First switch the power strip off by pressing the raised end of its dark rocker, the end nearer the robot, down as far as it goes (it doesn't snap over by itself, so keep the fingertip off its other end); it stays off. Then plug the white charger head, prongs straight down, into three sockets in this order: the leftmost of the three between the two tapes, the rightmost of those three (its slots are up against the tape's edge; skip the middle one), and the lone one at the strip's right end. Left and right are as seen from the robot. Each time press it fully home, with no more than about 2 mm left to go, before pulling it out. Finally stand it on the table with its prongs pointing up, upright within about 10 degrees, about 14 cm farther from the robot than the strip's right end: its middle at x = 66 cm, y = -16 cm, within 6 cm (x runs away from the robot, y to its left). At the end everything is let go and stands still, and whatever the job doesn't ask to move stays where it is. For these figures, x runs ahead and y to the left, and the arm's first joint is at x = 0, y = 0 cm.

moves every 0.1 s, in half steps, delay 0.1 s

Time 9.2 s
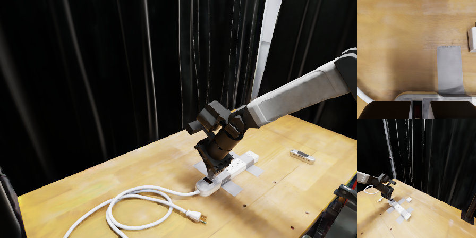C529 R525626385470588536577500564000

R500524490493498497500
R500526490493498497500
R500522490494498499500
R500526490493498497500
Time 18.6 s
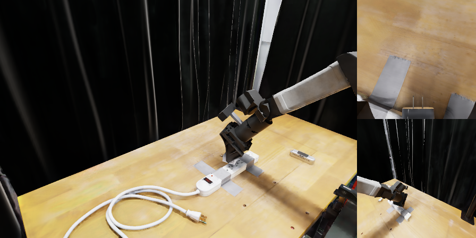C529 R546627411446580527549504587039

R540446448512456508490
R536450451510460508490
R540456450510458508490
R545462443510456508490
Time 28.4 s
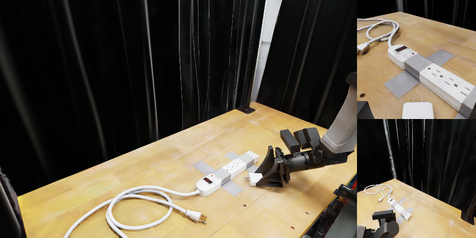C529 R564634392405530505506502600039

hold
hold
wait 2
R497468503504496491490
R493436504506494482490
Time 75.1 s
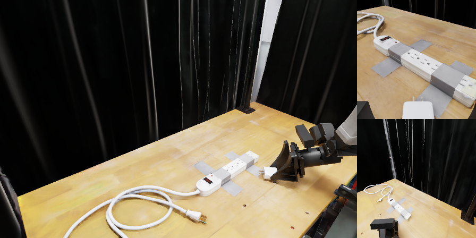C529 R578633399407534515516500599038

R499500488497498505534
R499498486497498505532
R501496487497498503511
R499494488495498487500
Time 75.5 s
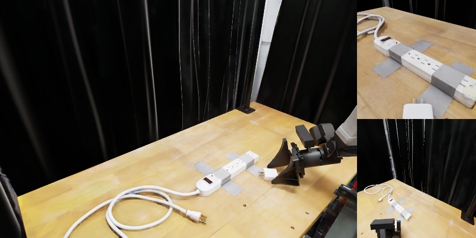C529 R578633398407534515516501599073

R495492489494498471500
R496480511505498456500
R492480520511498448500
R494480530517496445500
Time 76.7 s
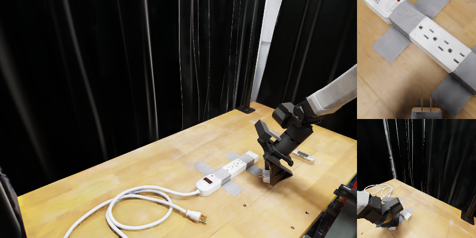C529 R574632394451587501514506599072

R514498519504502444500
R517512513500502443500
R520520506497504441500
R518518506497502441500
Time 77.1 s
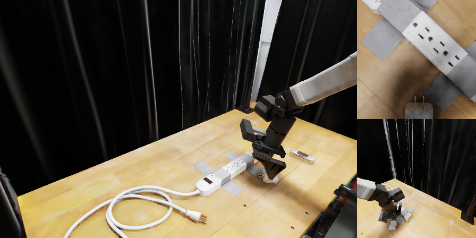C529 R574629396476597500514503599072

R517514511500502443500
R515512513502502442500
R515514511502502444500
R513520512503502458500
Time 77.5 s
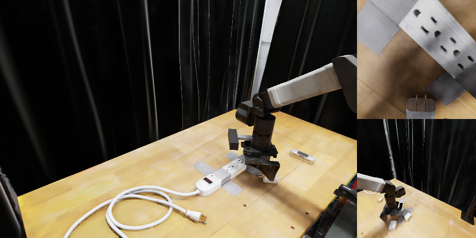C529 R575631396505600495514504599072

R512524510504502472500
R511524506504502483500
R509520502501500487500
R506518499500500492500
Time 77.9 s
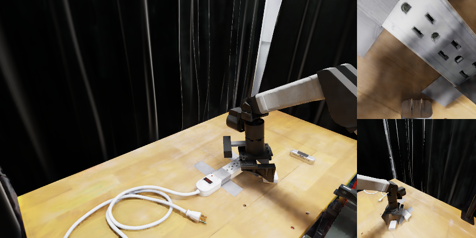C529 R576633397519598496515501599072

R502514498501498494500
R502512498
R499512496
R499512496
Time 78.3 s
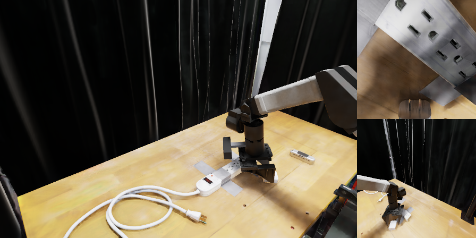C529 R577634397521598497516500599072

R499512496
R500508498
hold
hold
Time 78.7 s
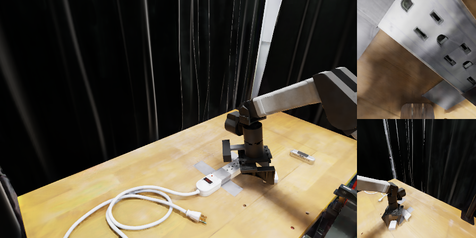C529 R577635397523597496515500599072

hold
R500500500500500500460
R500500500500500500460
R500500500500500500460
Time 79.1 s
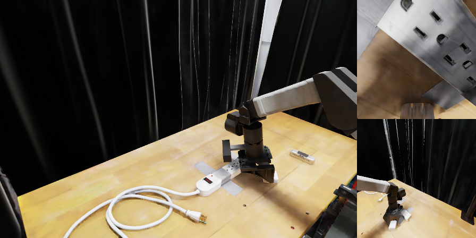C529 R577635397523597496515500599048

R500500500500500500461
R500500500500500500462
R500500500500500500462
R498464500505504515490
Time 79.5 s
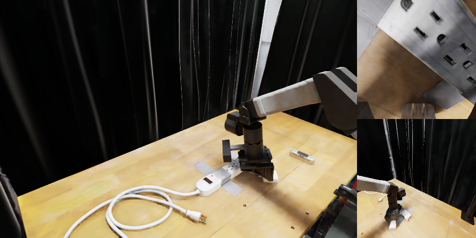C529 R577635397523597496515500599039

R497428503510508528490
R490412512513510542490
R484400528517510550490
R478412548520512555490
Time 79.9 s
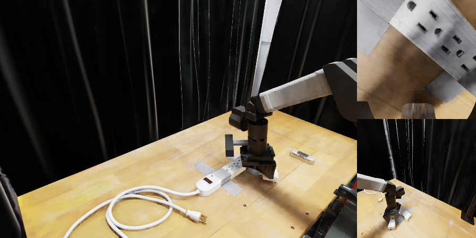C529 R575630397512599500517498598039

R479430545516510554490
R476450542512508553490
R474456539511506551490
R469456544514506552490
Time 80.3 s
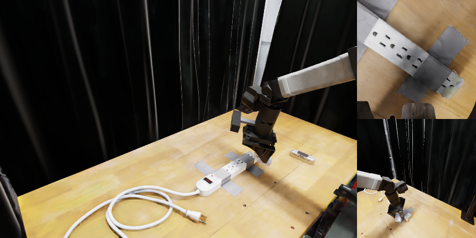C529 R572624407487598512526491596039

R467448546514506554490
R468446550514506554490
R470446550514508554490
R468450550514508554490
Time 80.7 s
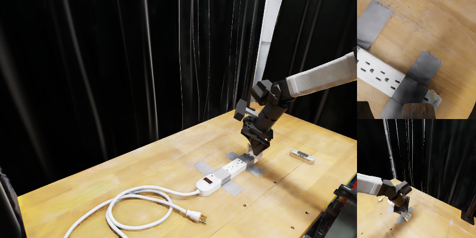C529 R568622418465591523533489594039

R469452548514508554490
R469458546512506553490
R471466543509506551490
R473480543507506552490
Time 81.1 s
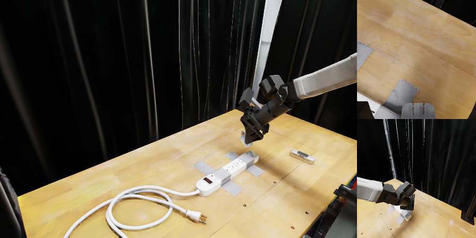C529 R563617430444574537541486590039

R474500539503506551490
R478526531497504550490
R480540529492504549490
R479548533492504547490
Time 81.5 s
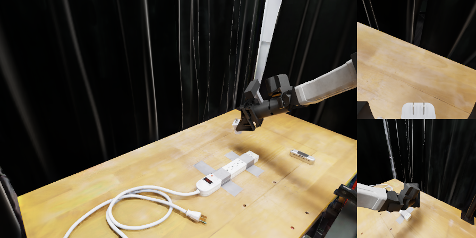C529 R558613443429551548548486586039

R474544542495504544490
R479526537496502536490
R483518534496502529490
R488510537500500527490
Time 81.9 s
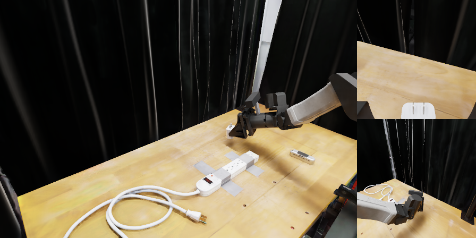C529 R554623450422536551553495584039

R490510539503500524490
R498514527500500518490
R503518514496500511490
R504514507498498509490
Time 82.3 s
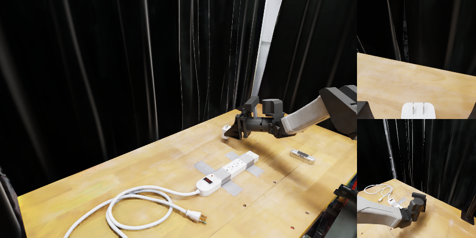C529 R551627455420527553555500583039

R504506509501498506490
R506498507503498505490
R507498505
R507502505
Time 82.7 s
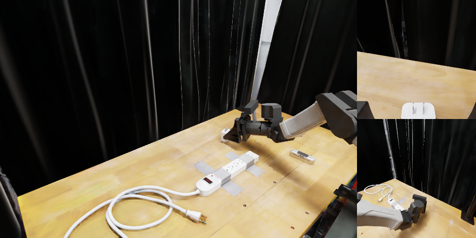C529 R551630456419525554556501583039

R507508505
R507512505
R509508504
R509502502
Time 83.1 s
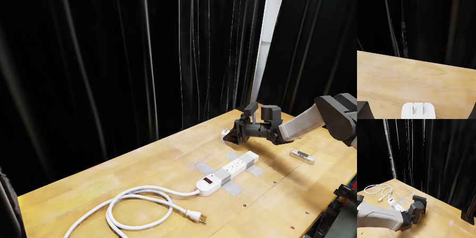C529 R551632456419524554556501583039

R509500502
R509500502
R508502500
R509500502
R508500500
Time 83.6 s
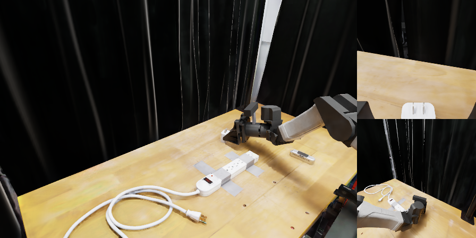C529 R551632456419524554555501583039

R508500500
R504500501
hold
hold
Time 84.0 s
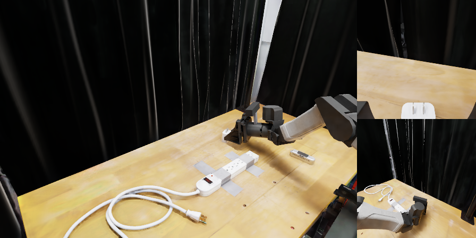C529 R552632456419523553555501583039

R498490500500500500536
R498478500500500500536
R498462500500500500534
R500448500500500500513
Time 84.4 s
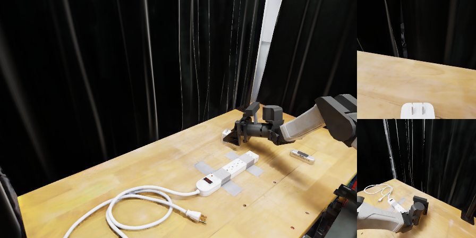C529 R552632456419524553555502583068

R498412502
R499374504
R507326505509500502500
R506340509513500503500
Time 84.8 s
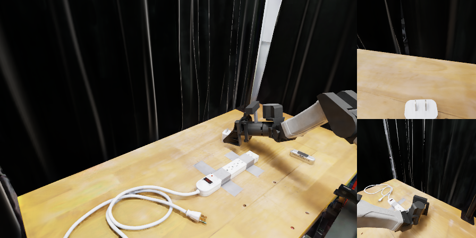C529 R552629455419528552555506583074

R515334503513500503500
R530346485508500500500
R544346468
R532372479508500500500
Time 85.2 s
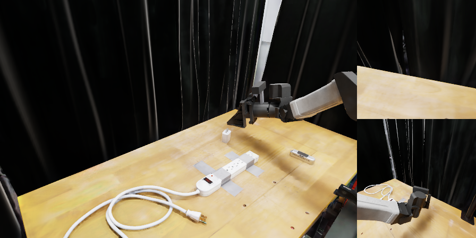C529 R555609454419526552555505583074

R519400492513500501500
R505442493508498500500
R499474486
R499476488
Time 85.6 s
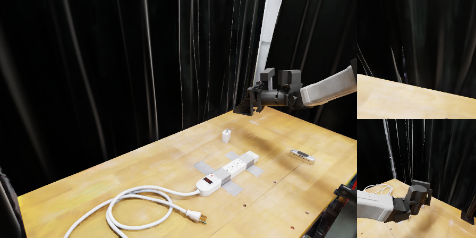C529 R558597454419524553556503583074

R499476488
R498470492
R498466498508500498500
R498468500508500500500
